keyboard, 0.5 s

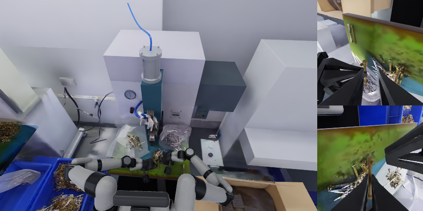R 13 1096 477, -62 78 5, -77 -62 11, 5. L -28 1086 442, 68 72 16, -73 68 7, 22. Camera 1201, 0 72 69, 100 0 0

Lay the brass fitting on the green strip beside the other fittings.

R> d68 f8 s7 k1 q1 l20 x3 L> a38 r18 w10 k3 e3 j1 x1
